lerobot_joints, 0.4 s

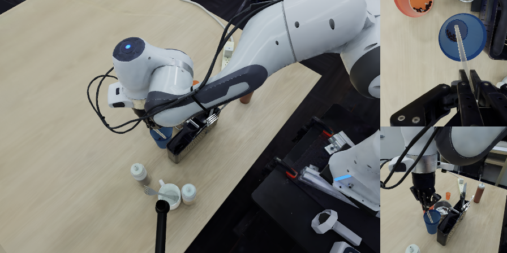R joints 26 36 14 -86 -9 122 -56, 564 431 204, 0 1 -100, -99 -13 0, 9. Camera 211 593 921, 32 -32 -89, -69 -72 0
{"j1.pos": 25.8, "j2.pos": 36.2, "j3.pos": 14.3, "j4.pos": -86.4, "j5.pos": -9.0, "j6.pos": 122.3, "j7.pos": -56.2, "grip.pos": 11}

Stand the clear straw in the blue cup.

{"j1.pos": 25.9, "j2.pos": 37.3, "j3.pos": 14.5, "j4.pos": -85.3, "j5.pos": -9.6, "j6.pos": 122.4, "j7.pos": -56.3, "grip.pos": 0}
